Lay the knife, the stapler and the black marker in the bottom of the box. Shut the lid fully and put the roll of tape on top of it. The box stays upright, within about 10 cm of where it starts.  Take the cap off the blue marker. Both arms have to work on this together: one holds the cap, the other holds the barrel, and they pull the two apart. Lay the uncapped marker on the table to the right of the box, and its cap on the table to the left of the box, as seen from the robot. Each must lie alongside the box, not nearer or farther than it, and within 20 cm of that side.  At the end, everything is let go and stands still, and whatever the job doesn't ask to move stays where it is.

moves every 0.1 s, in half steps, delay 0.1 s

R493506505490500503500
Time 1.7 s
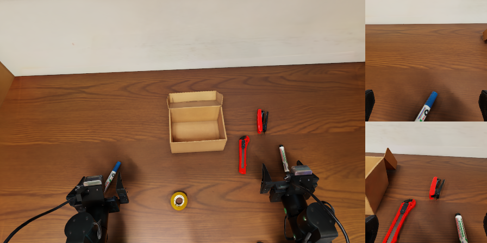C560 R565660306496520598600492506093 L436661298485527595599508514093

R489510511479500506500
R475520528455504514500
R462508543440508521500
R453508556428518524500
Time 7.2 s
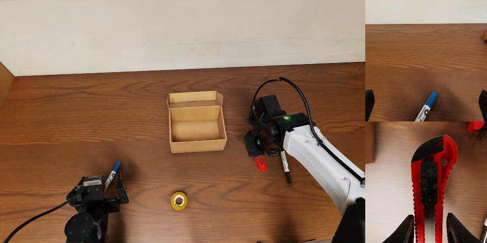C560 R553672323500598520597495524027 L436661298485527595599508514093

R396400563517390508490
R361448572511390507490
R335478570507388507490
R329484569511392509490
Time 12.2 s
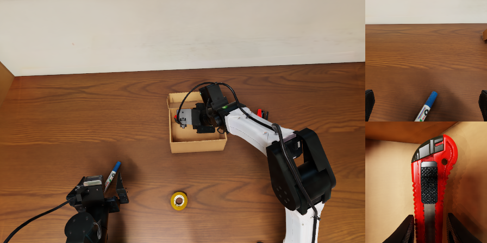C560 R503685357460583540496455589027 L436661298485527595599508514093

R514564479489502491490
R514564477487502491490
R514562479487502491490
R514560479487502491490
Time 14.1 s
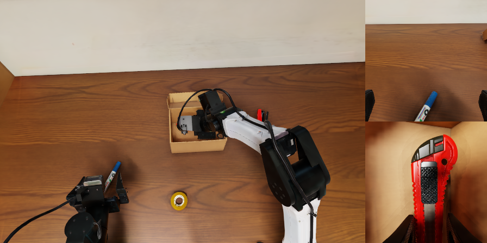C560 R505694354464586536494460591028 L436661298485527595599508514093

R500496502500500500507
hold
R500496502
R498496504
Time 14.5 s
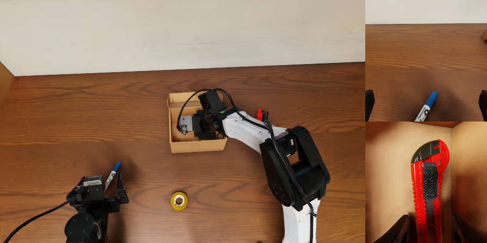C560 R505694354464586536494460591036 L436661298485527595599508514093

R498496504
R498476504
R498460502498500502500
R494420497492500501500
R490384497486500503500
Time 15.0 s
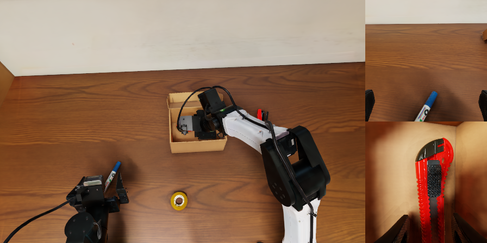C560 R506693352467589531493465593036 L436661298485527595599508514093

R484352499481502506500
R480338496479506510500
R508360501479528512500
R536398503477548512500
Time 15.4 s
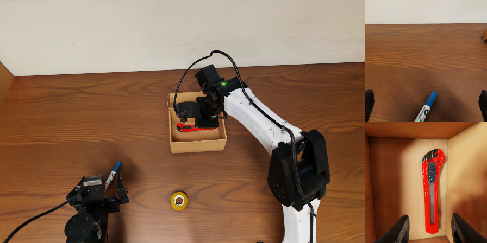C560 R506671349470594518493479598036 L436661298485527595599508514093

R584450507477580510500
R623474519481606508500
R645486515485620507500
R650482511492624503500
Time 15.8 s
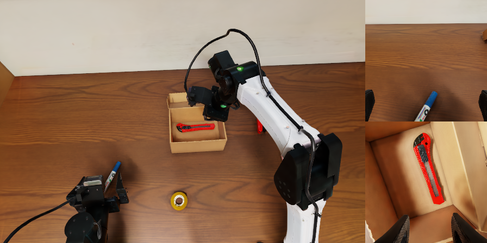C560 R518664349474595517529491595036 L436661298485527595599508514093

R644492509496622504538
R644506507495622506538
R650524505497628508518
R654534504499632508500
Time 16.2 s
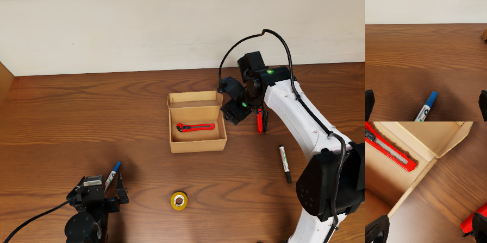C560 R539664352485595527577495563073 L436661298485527595599508514093

R649540499501630508500
R643544497503628508500
R611534494505604507500
R583520493506580505500
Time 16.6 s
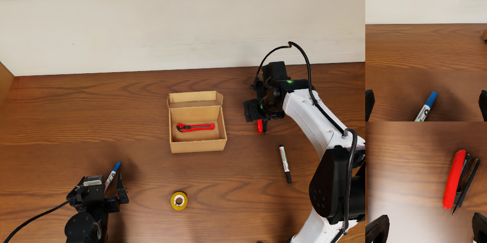C560 R560673353500595531600498507073 L436661298485527595599508514093

R551504492506550503500
R531496493504530500500
R525496492502518500500
R523494492502512498500
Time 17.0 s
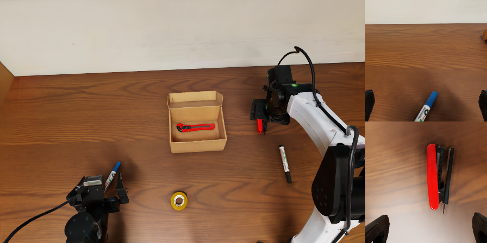C560 R566675353506595531599500484073 L436661298485527595599508514093

R521494492502510498500
R521494492502510498500
R519492494504508498500
R510492497504504498500
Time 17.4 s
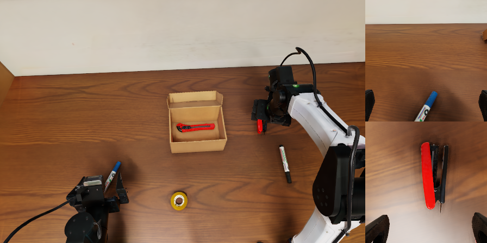C560 R567676353507595531598499480073 L436661298485527595599508514093

R504492500
hold
hold
hold
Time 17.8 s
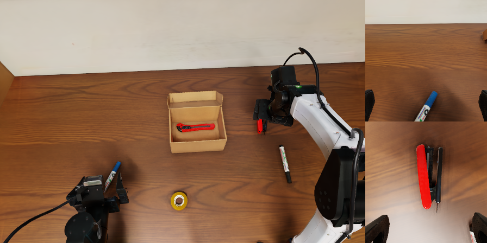C560 R568674352508594532598499479073 L436661298485527595599508514093

R501516508
R505532516
R509568529
R513604535492498499500
R512630527486498501500
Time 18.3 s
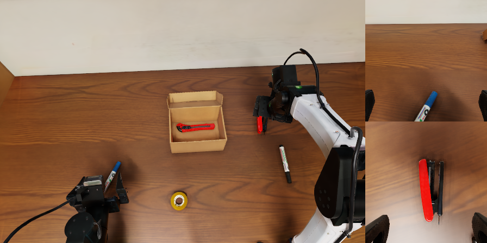C560 R569675358508592539597501478073 L436661298485527595599508514093

R507632515484496501500
R504600504488496501500
R498576498488496501500
R497556494490496501500
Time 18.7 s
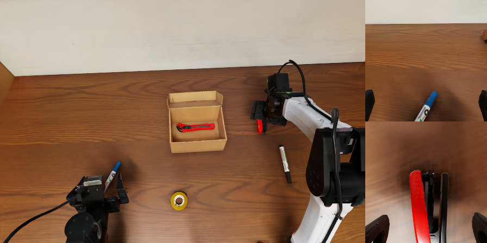C560 R571690362509593536597500477073 L436661298485527595599508514093

R497546494490494501500
R497540492490496501500
R497540490490496501500
R497540490490496501500
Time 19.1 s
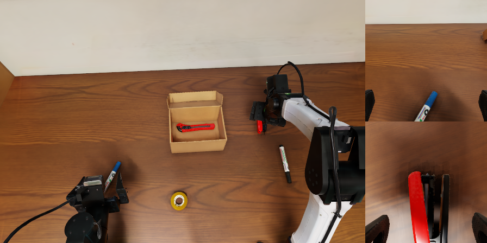C560 R571691362509593536597500477073 L436661298485527595599508514093

R497540490490496501500
R497534492490496501500
R497520494494496501500
R496506498
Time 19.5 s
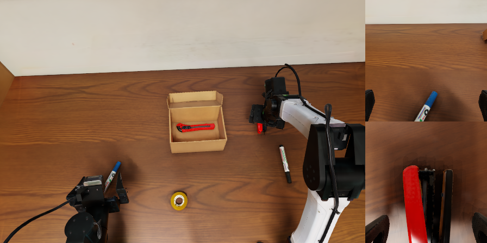C560 R571696361509594533598498478073 L436661298485527595599508514093

hold
hold
R498498500500500500460
R498498500500500500460
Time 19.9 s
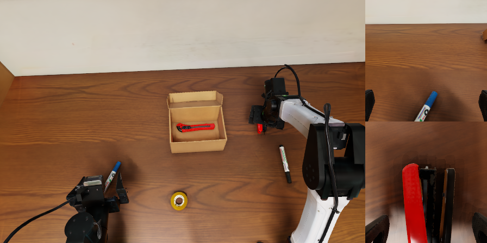C560 R571696361508594532598499479063 L436661298485527595599508514093

R500498500500500500470
R500498500500500500488
R498498502500500500492
R498498502500500500492
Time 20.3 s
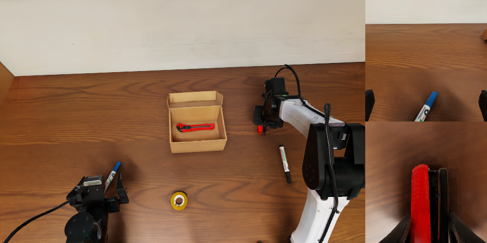C560 R571696361508594532598499479031 L436661298485527595599508514093

R500498502500500500492
R498484502
R496470502500496500490
R484426503500474498490
R469384505502454498490
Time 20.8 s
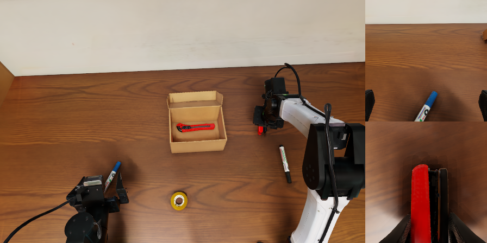C560 R571696359508596528598497480031 L436661298485527595599508514093

R437340512508422499490
R411302526518398500490
R377302523524384502490
R352326513526376504490
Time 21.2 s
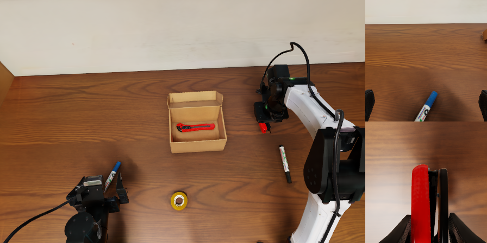C560 R565679355500598519599497515031 L436661298485527595599508514093

R338366498522376506490
R332392489522378506490
R321422486521378508490
R309454479517374508490
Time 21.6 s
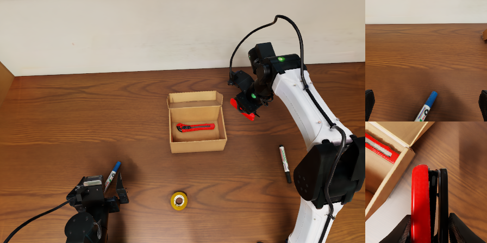C560 R541659354485597521572497569031 L436661298485527595599508514093

R313494475515378507490
R326516474515384509490
R367518478513408509490
R401512483513430509490
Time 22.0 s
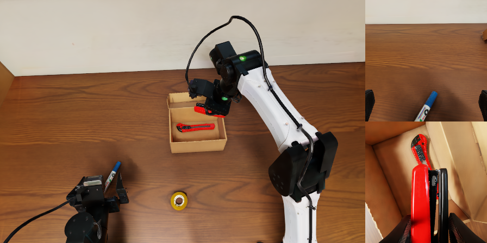C560 R513660350472595512521494598031 L436661298485527595599508514093

R443498491509458509490
R464488499509476509490
R474484504507486507490
R478484502505490507490
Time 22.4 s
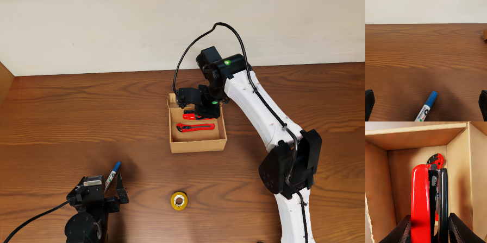C560 R506662348469595507500492600031 L436661298485527595599508514093

R478484502505494507490
R480488500503494506490
R482490498504496504490
R486492501
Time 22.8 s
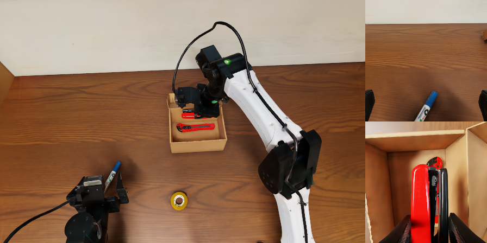C560 R505661348468594508498491600031 L436661298485527595599508514093

R492496501
R496498504
R500500502
hold
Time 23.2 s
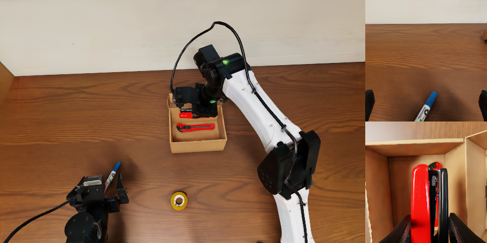C560 R503660348466594509497490599031 L436661298485527595599508514093

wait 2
R503514494492500499490
R503528488486498499490
R506558478470496499490
R509582471460496498490
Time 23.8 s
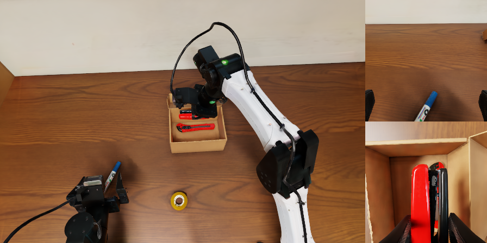C560 R503662347467594504496494600031 L436661298485527595599508514093

R511596469454498498490
R513598469452498500490
R514592475456500502490
R516586483462502503490
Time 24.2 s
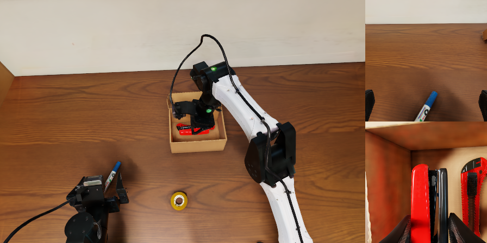C560 R503679340470593479493520598031 L436661298485527595599508514093

R513570489476502504490
R508554497486502505490
R508532497494502503490
R513528493492502501490
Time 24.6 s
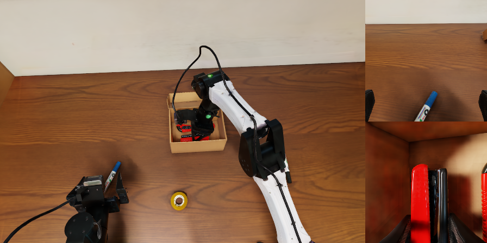C560 R503690339469590468493531595031 L436661298485527595599508514093

R517524491490504499490
R515514493492504499490
R517516493492504499490
R517514493492504497490
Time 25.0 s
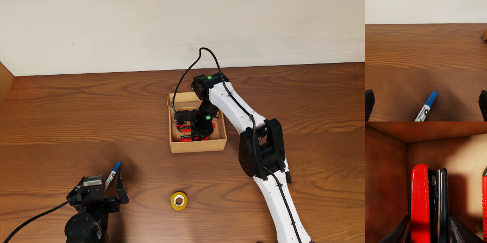C560 R503691339469589468493531595031 L436661298485527595599508514093

R517512493492504497490
R516512495494504499490
R514512497494502499490
R510504497
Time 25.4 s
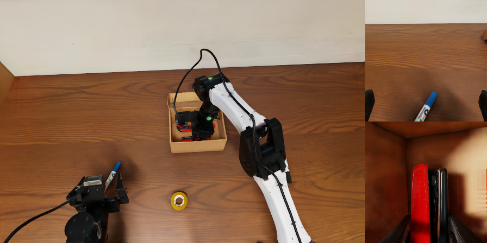C560 R504693338469589466494533594031 L436661298485527595599508514093

hold
hold
hold
R498498500500500500517
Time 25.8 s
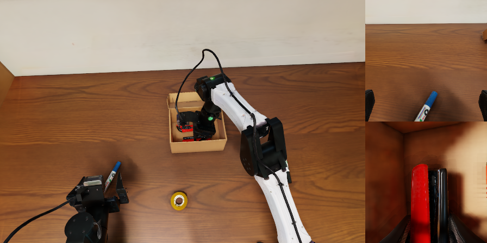C560 R505693338468589466494534594031 L436661298485527595599508514093

R498500500500500500517
R498500500500500500511
hold
hold
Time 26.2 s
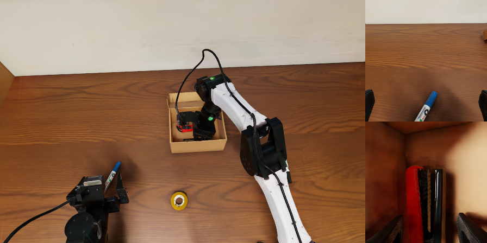C560 R505693338468588466494534594046 L436661298485527595599508514093

hold
R500486502502500498500
R500470504504500498500
R496430518520500500500
R494398528534500501500
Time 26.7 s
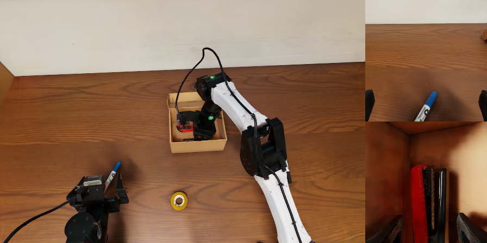C560 R505691338468588465494535594046 L436661298485527595599508514093

R495364538552502503500
R492332547568502504500
R520340522560518499500
R549374494545534494500
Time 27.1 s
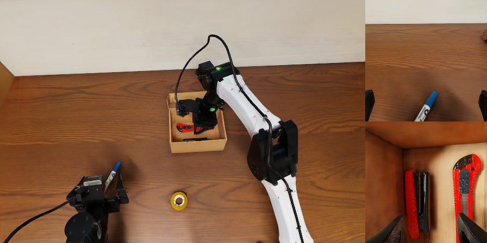C560 R504675345464593487494511599046 L436661298485527595599508514093

R596430464521556488500
R627464453507574487500
R656486444499590488500
R668492443501598490500
